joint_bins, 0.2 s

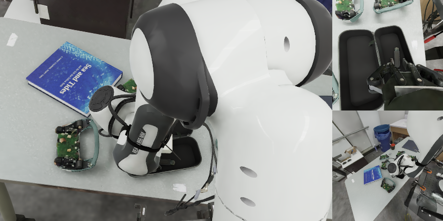R joints 13 32 -1 -139 -57 147 -16, 387 14 18, -7 -50 -87, -99 13 1, 33. Camera 10 199 888, 52 -23 -82, -13 -97 18

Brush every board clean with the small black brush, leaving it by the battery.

128 127 128 127 129 127 127 94
